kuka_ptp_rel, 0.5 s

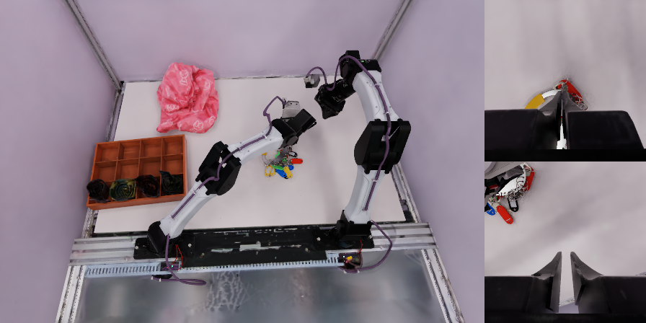R joints -2 119 115 -75 -22 -61, 428 -285 148, 19 37 -91, 88 -47 -1, 16. L joints -54 148 132 -40 -31 -37, 407 -143 39, 70 -8 -71, -13 -99 -1, 2. Camera -177 47 947, 47 -2 -89, -5 -100 0

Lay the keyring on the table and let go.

R: PTP_REL {A1 0.01, A2 -0.18, A3 -0.37, A4 0.23, A5 0.01, A6 -0.18}
R: GRIP(15.9)
L: PTP_REL {A1 -0.02, A2 -0.37, A3 -0.93, A4 0.78, A5 0.01, A6 -0.09}
L: GRIP(12.0)
